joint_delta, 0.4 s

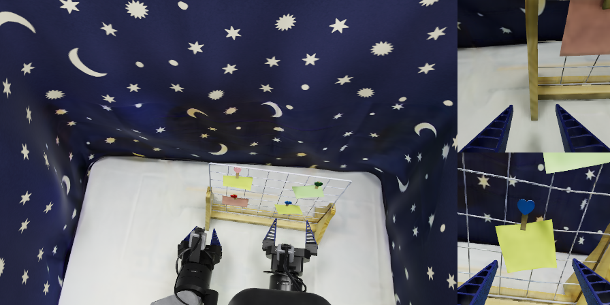R joints -8 -24 57 -98 82 63 2, 414 -129 147, 100 -7 -2, -6 -98 20, 87. L joints -11 36 -58 -115 -44 62 8, 387 121 95, 90 -6 -42, -6 -100 0, 52. Camera 75 54 1230, 45 1 -89, 7 -100 2

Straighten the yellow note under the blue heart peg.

R490511503505502502486501 L499500499502498499498499
